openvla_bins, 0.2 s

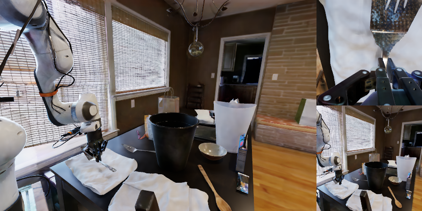R -316 283 747, 11 99 12, 56 -16 81, 10. Camera 510, 1 -98 -21

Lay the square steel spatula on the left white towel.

128 134 129 128 128 128 0
